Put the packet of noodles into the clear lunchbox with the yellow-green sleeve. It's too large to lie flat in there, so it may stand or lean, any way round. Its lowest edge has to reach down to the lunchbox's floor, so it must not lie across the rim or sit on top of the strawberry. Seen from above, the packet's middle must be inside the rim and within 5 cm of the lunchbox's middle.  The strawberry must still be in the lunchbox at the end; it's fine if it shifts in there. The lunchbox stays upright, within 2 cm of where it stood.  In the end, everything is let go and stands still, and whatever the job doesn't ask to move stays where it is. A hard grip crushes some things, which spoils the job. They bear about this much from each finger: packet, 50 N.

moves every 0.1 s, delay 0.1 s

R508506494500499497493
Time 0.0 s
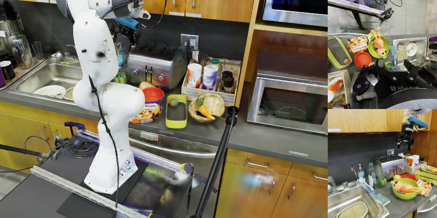C536 R445644568467594496413471540083e450553455

R516512488499497495493
R527521479498495490484
R535528473498493487490
R542537467498491483480
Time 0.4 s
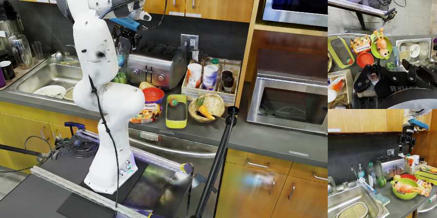C536 R448647566472596493411476538070e450553455

R545542463499490480488
R545547460499488477478
R544550458498487476487
R542552459498487476478
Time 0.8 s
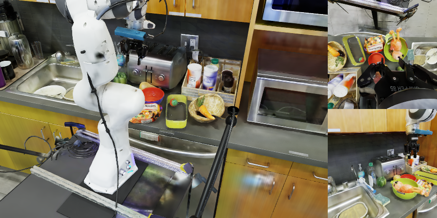C536 R461661557491599488405495530051e449553454

R541553461498488476484
R540555464498489477484
R539556466499490478493
R537558470499491480494
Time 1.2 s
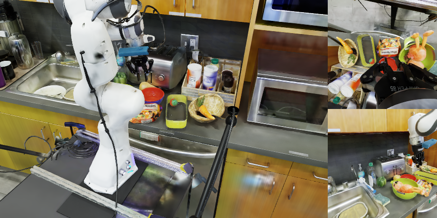C536 R473678546516597485403519517028e449553454

R535559474499491482500
R530556480499493486500
R526552485499495489500
R520544490499497494500
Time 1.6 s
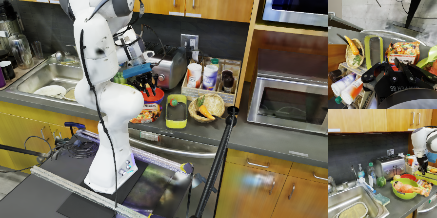C536 R484694538536592485407537508025e451554460

R517538494500499497500
R513529498
R511522500
R508513503
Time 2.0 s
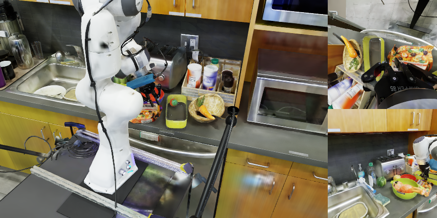C536 R488706534539591484409540505025e456556470

R507506505
R506502506
R505500506
R505499505
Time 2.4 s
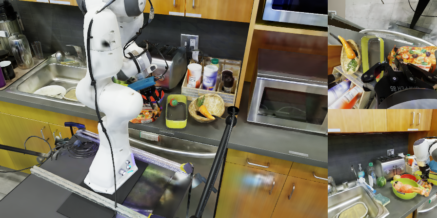C536 R488708534539591484409540505025e458556472

R505500505
R505500504
R503501502
hold
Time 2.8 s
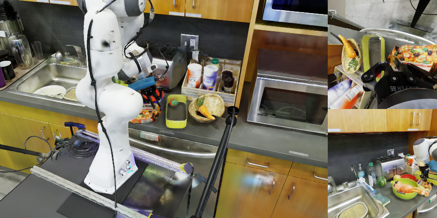C536 R490708535540591485409541506025e458556472

hold
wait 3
R501502500
R502505500
R502506499
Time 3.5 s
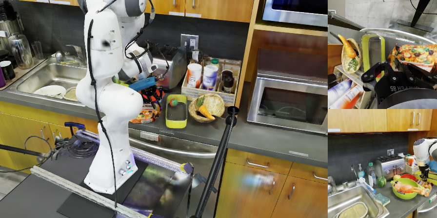C536 R490708535540591486409541506025e458557473

R503508499
R504509499
R503508499
R503508499
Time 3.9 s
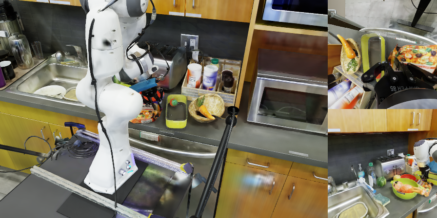C536 R491710535540591486409541506025e459557474

R503509499500499500500
R503508500
R504508500
R504508499
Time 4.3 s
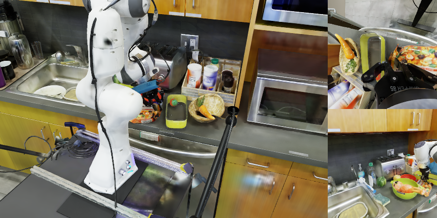C536 R492713534540591486409541505025e461558476

R504507500
R503508499
R503509499
R503508499
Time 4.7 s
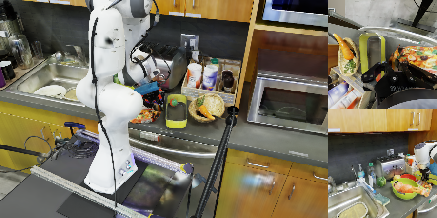C536 R493715534540591486409541505025e462559478

R503508499
R504509500
R503507500
R502505500
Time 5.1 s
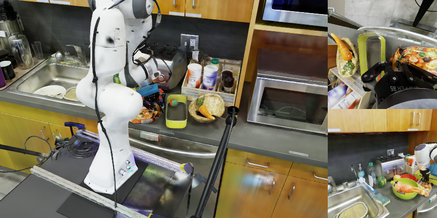C536 R494717534540591486409541505025e464560480

R501503500
hold
hold
hold
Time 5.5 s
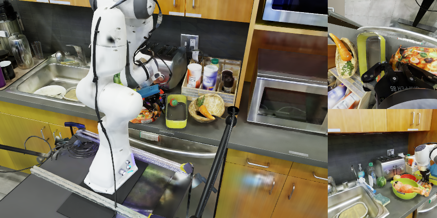C536 R494718534540591486409541505025e465561481

R501500501500500500475
R500500500500500500475
R500500500500500500478
R500500500500500500486
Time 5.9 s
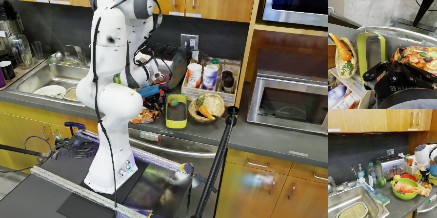C536 R494718534540591486409541505013e465561481

R500500500500500500489
R500500500500500500489
R500500499500500500489
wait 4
R498495498
R496490497
R494482495
R491475494
R489465493
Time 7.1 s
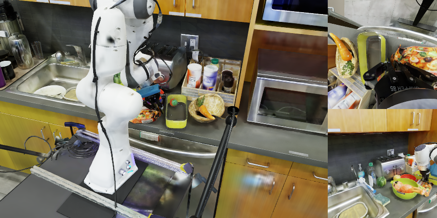C536 R494717534540591486409541506011e464560480

R487457492
R489449491499499497490
R492443490498499494491
R496440489498499487492
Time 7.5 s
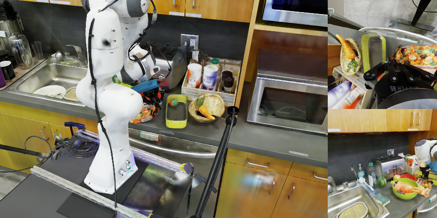C536 R492709535540591487409541507008e459557473

R500439489497499481493
R507438488498500481494
R513438488498501483494
R523440488499501487494
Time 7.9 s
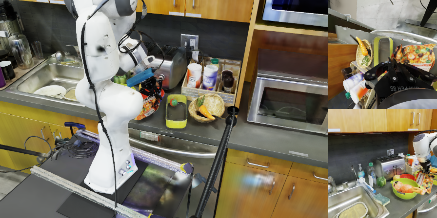C536 R494694534553583486416554505007e451554462

R531443487499501490494
R536451487499499493494
R541458487498499495494
R535468488498499496494
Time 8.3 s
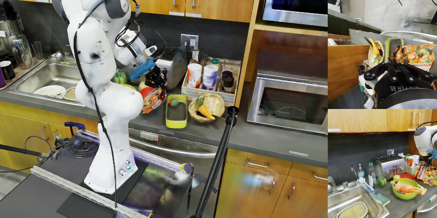C536 R503680533561578486422562507007e447553453

R536475489497499497494
R538479491497498497494
R533483494498498498494
R536487496498498499494
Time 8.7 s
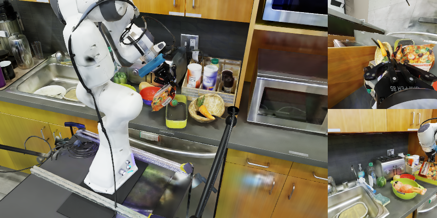C536 R514675530564576485424565507007e446553449

R535491498
R528494499499497499494
R526498500
R522501502
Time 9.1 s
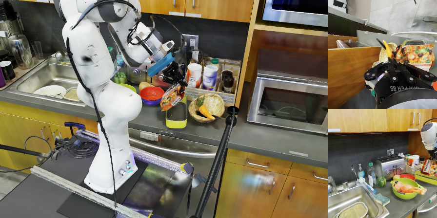C536 R524673529565575485425566506007e448553450

R520501502
R517501503
R515500504
R513500504
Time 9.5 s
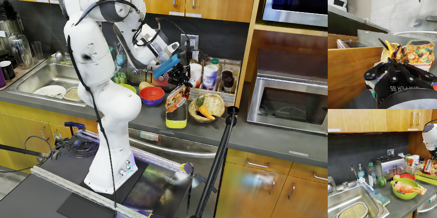C536 R530674528565574485426567506007e450553452

R512499504
R511499504
R511499503
R510499503
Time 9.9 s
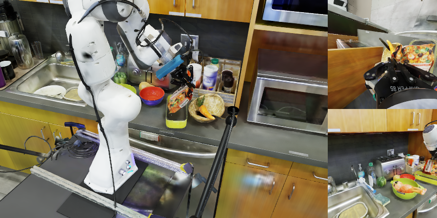C536 R533675528565574485426566506007e451553453

R508498503
R505497504
R503496504
R502496504
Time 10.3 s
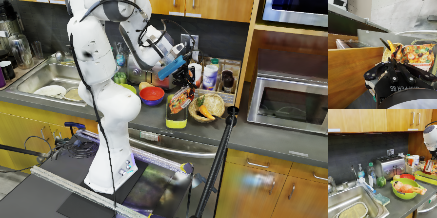C536 R535675528565574485425566506007e452553454

R502496504
R502496504
R501496503
R501498502
hold
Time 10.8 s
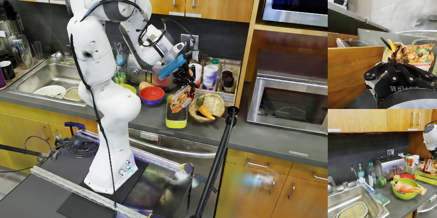C536 R535674529565574486425567504007e452553454

hold
hold
hold
R494504500500501498494
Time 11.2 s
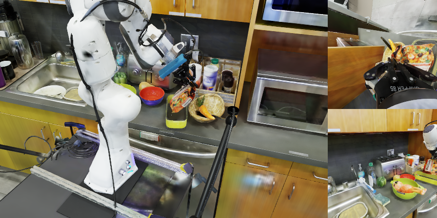C536 R536674529566574486425567504007e452553455

R490508500500501496494
R485514501501501492494
R482518501502501488494
R482523499502501486494
R484524498503501485494
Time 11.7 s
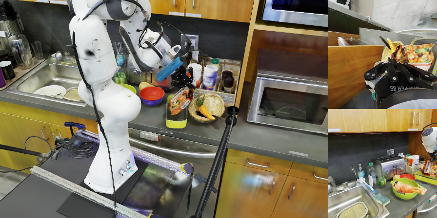C536 R533678530569571487429570504007e454553457

R489518498502501488494
R492516498502501490494
R494513499502501492494
R495510499502501493494
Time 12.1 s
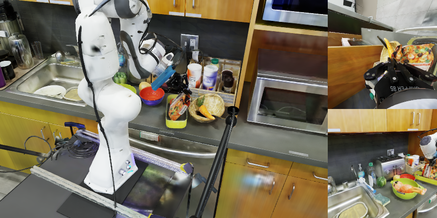C536 R529685530575565487435576505007e456554463

R495509500502501494494
R496507500501501495494
R496506501501501495494
R497504501501500495494
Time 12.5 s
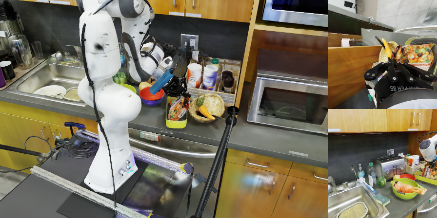C536 R528689529576564487436577505007e458555466

R498503503502500495494
R498504503502500496494
R498502503502500496494
R498500503502500496494
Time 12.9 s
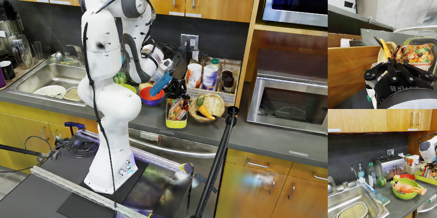C536 R528692529576564487436577505007e459556468

R499498503502500496494
R499497503502500496494
R499496503502500496494
R499496503501500496494
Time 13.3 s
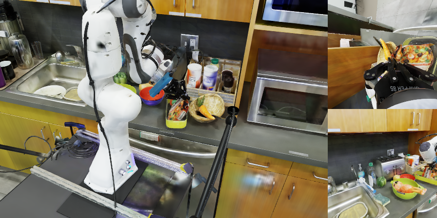C536 R528692529576564487437577505007e460556469

R499497502501500496494
R499498501
hold
hold
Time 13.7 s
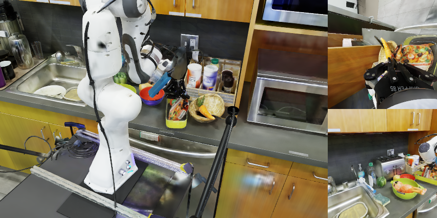C536 R527691530578561488439579506007e459556469

hold
hold
R500500499500500500522
R500500499500500500522
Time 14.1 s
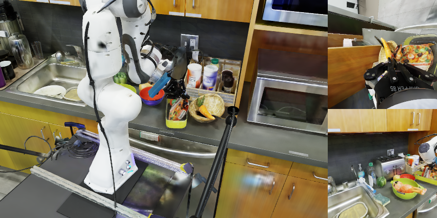C536 R527691530579561488440579506008e459556469

R500500499500500500520
R500500499500500500512
hold
hold
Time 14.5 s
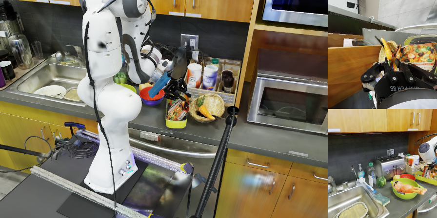C536 R528691530579561488440580506028e459556469

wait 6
R492493501
R484486502
R474471503500500501521
R467458502499501501521
R466445500499501501540
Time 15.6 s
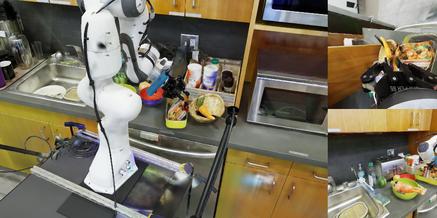C536 R524689531579561489440579507035e457555467

R468439498499500500540
R475443495499500500537
R480450492498500501529
R487467491498500502521
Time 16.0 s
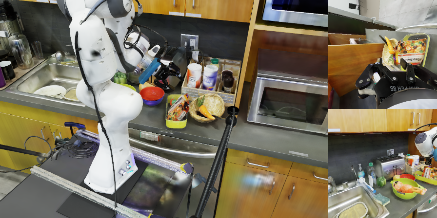C536 R517673534579560489441580508067e448553456

R491482491498500502512
R493493492498500503500
R494499492498500503500
R494500494498500503500
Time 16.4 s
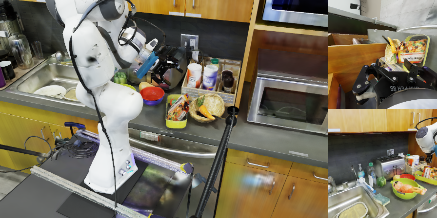C536 R515667533580559489441581508083e444553449

R494500495498500503500
R495498497
R496498498
R498498499
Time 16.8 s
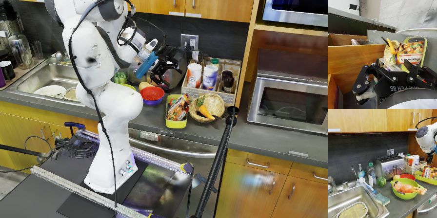C536 R514667532579561488440579507083e444553448

hold
hold
hold
hold
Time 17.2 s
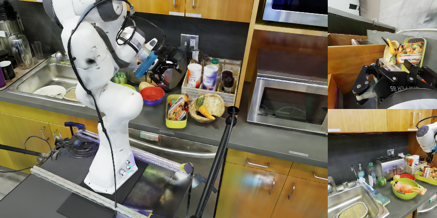C536 R514666531578561488439579506083e443553447

hold
hold
hold
hold
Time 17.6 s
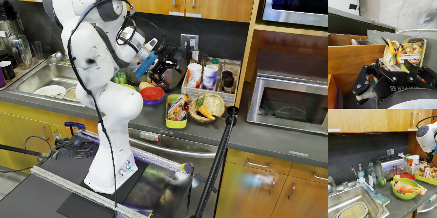C536 R514667531578561488439579506083e443553447

hold
hold
hold
hold
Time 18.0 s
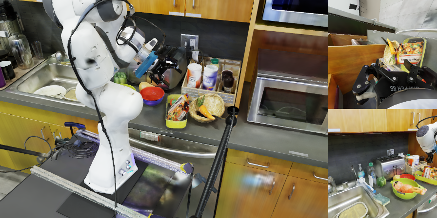C536 R514667531578561488439579506083e443553447

hold
hold
hold
hold
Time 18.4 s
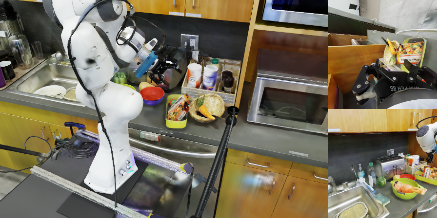C536 R514667531578561488439579506083e443553447

done
